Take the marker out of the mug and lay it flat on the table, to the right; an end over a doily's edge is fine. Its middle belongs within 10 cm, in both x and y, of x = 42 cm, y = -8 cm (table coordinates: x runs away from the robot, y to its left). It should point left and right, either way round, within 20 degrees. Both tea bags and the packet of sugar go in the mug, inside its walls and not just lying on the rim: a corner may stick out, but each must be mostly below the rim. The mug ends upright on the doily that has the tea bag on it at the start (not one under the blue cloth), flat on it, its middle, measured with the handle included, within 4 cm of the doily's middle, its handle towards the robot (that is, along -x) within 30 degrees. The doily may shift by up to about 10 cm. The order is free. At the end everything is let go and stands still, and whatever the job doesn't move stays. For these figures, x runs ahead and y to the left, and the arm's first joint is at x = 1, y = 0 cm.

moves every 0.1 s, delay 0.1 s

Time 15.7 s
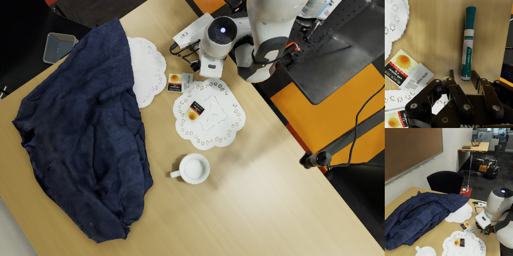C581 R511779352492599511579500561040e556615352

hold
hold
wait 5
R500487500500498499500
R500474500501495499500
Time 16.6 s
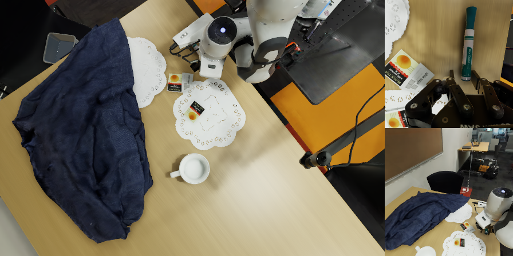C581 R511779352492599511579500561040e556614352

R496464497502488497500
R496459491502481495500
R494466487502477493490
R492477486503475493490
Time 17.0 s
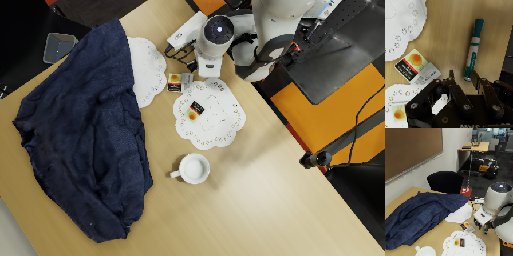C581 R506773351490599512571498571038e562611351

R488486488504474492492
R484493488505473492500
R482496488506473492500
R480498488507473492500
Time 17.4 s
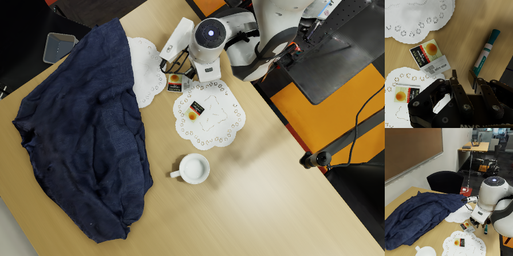C581 R502768346492599512549493587030e564609353

R480503491508473491500
R480507493508473491500
R484514498507477492500
R490518501506481493500
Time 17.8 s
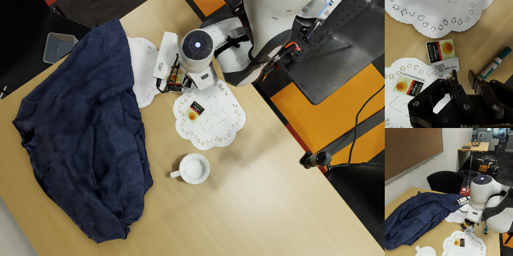C581 R497768341495599515523487596030e562611352

R496518503505486494500
R500517504504491495500
R501514503504494496500
R501510502503496497500
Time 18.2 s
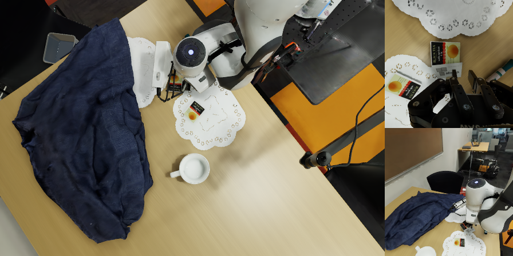C581 R495773341496598517510483598030e558614350

R500509502502498498500e490505502
R500508502502498498500e489504503
R499508503
R499507503
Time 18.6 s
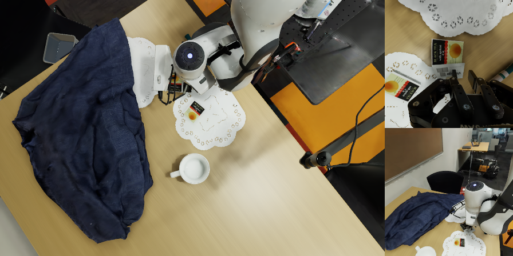C581 R495776341498598518506482598030e556616349

R499506502
R500504502
R499503501
R499502502
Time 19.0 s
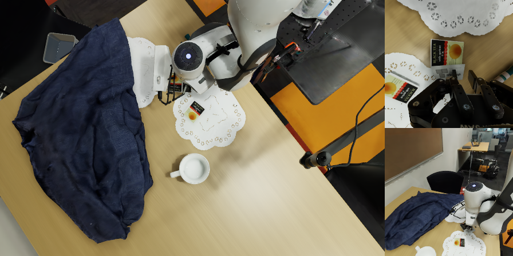C581 R495777342498598518506482598030e555617349

R499501502
R499501502
hold
hold
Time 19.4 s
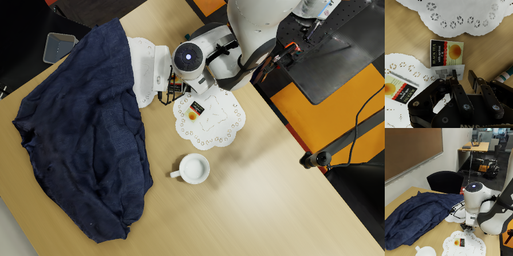C581 R495777342498598519506481598030e555617349

hold
hold
hold
hold
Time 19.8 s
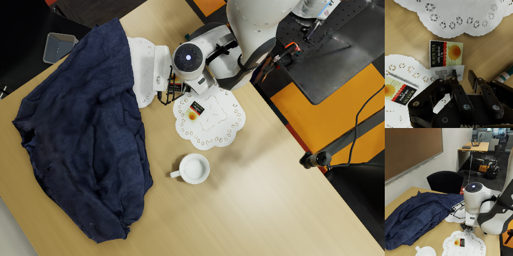C581 R495777342498598519506481598030e554617349

R501500500500500500470
R501500500500500500470
R501500500500500500472
R500500500500500500482
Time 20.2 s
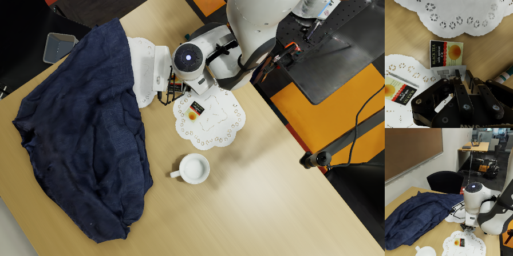C581 R495777342498598519506481598013e554617349

R500500500500500500491
R500500500500500500491
R500500500500500500491
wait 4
R500489497498503500491
R500477494495506501491
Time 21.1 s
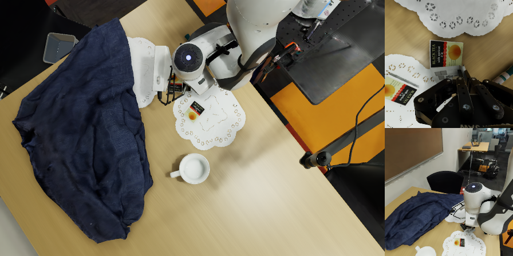C581 R495778342498598519507481598008e555617350

R501459483491511501491
R503443473487514500491
R508437460486516499491
R515437451485516497491
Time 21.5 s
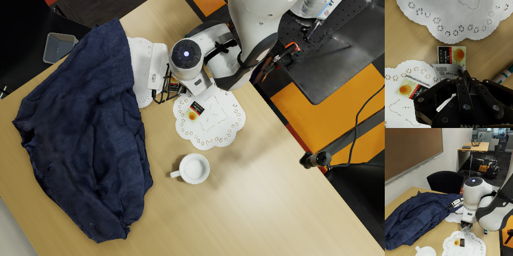C581 R492770336496599513516488598008e557613353

R519443444486515496491
R520449440487514496491
R519453438488514496491
R517456436488514496491
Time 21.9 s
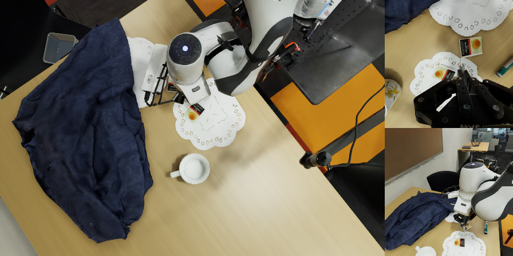C581 R493754320497600499530501595008e562605360

R515457436488514495491
R514457436488514495491
R512462442490512494491
R511468447491511495492
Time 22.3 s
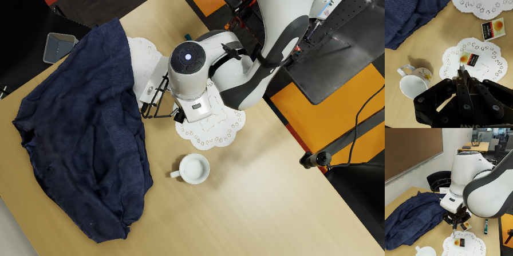C581 R495743300498599488543512590008e566602362

R511473451492510495492
R510481452493509495492
R509487451493508495492
R507492451494507495492
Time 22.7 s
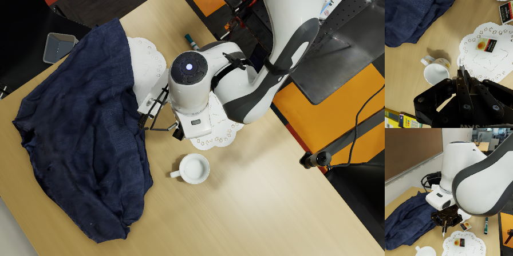C581 R497735286499598480552518584008e568602361

R504498463496505496492
R503502466497504496492
R502504468497504496492
R503503469497503496492
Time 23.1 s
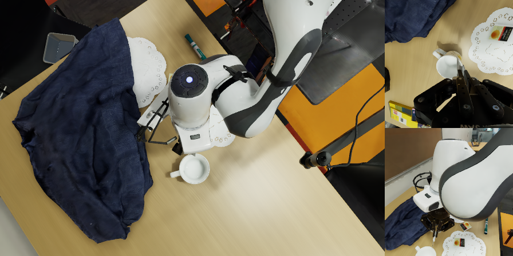C581 R497733275500597475556521580008e567604358

R503503471498503496492
R503503475498502497492
R503502479498502497492
R504502482498502497492
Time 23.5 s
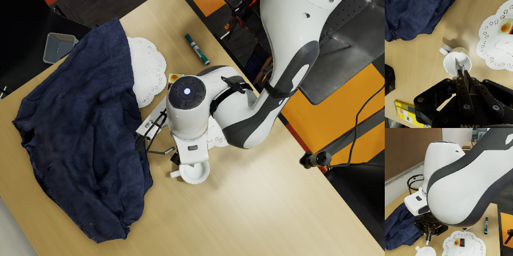C581 R497734268500596473559522578008e566607355

R505501484499501497492
R505501484499501497492
R505501484499501497492
R505501485499501497492
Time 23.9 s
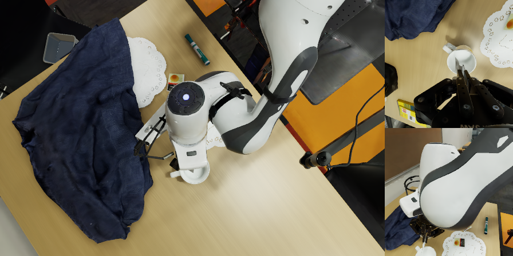C581 R496734265501596472560522577008e565608353

R505501488
R505501491
R506501493
R506501495
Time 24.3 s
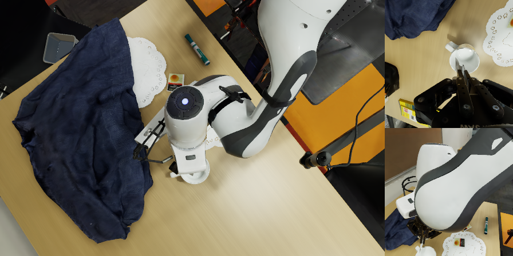C581 R496734263501596472560522577008e565609352

R506501495
R505500496
R503500498
hold
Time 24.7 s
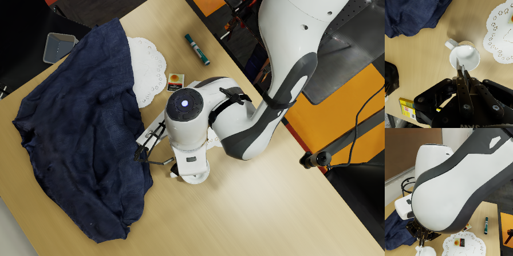C581 R498734261503596471561521576008e565609351

hold
R498500502
R498500501
hold
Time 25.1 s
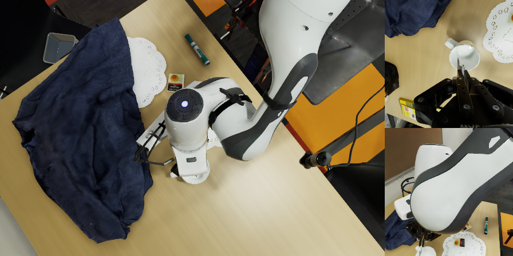C581 R498734261503596471562521576008e565609351

hold
hold
hold
hold
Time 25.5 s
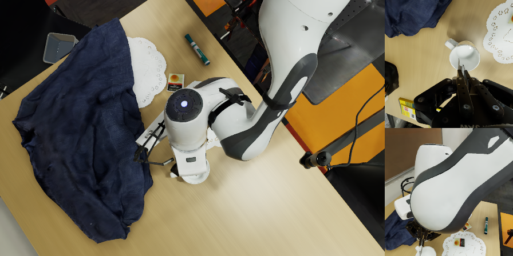C581 R498734261503596471561521576007e565610351

hold
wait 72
R504507504502500501492
R508515508504500501492
R507528508504500501492
